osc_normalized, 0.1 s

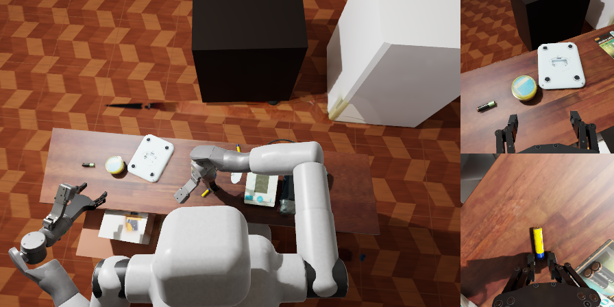R 300 53 14, -10 1 -99, 74 67 -7, 18. L 261 438 170, 75 -30 -58, -39 -92 -3, 72. Camera 48 -38 1214, 31 1 -95, -1 -100 -1

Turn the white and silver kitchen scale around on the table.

[-0.003, -0.002, 0.030, 0.000, 0.000, 0.000, 0.33, 0.000, 0.000, 0.000, 0.000, 0.000, 0.000, -1.00]
